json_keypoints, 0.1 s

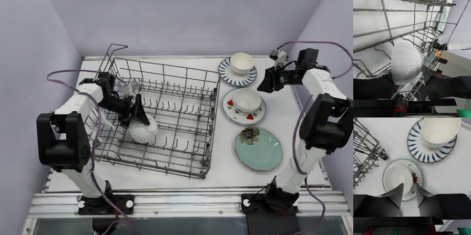R 469 -339 126, 53 55 -64, 58 -79 -20, 36. L 280 176 131, 0 -75 -66, -10 -66 75, 65. Camera -111 44 856, 50 0 -87, -1 -100 0
{"right": {"points": [405.2, -404.7, 202.8, 452.8, -316.5, 131.1, 485.4, -361.0, 120.1]}, "left": {"points": [280.4, 266.4, 210.6, 275.9, 148.6, 162.7, 284.6, 204.3, 99.6]}}

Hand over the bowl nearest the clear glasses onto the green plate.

{"right": {"points": [405.2, -404.6, 202.9, 453.0, -316.7, 131.0, 485.2, -360.6, 120.1]}, "left": {"points": [284.1, 274.7, 225.5, 280.1, 159.7, 180.0, 286.4, 194.4, 131.4]}}
